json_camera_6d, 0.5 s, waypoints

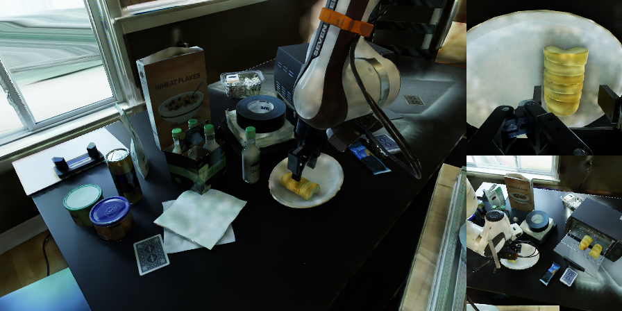R 177 39 727, -2 77 63, -69 45 -57, 63. Camera 545, -4 -80 -59
{"arm": {"position": [0.177, 0.039, 0.727], "rotation": [0.721, 0.451, -0.527, -0.693, 0.447, -0.566], "gripper": 0.063}}

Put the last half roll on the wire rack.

{"arm": {"position": [0.175, 0.077, 0.763], "rotation": [0.711, 0.457, -0.534, -0.703, 0.445, -0.555], "gripper": 0.023}}
